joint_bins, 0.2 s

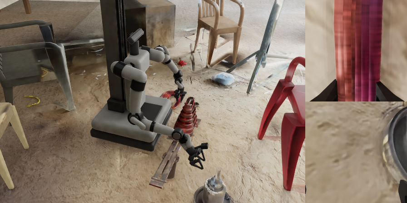R joints 7 15 0 -97 -1 39 -1, 581 -282 118, 73 -12 -67, 3 -98 21, 89. L joints 13 80 -24 -81 -22 -23 -35, 239 473 23, -2 -15 -99, -100 9 1, 33. Torso joints 15. Base. Camera 673 -1472 1372, -27 78 -56, 94 33 0

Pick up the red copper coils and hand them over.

128 128 128 127 127 128 128 154 127 144 120 115 142 131 131 0 128 128 128 128
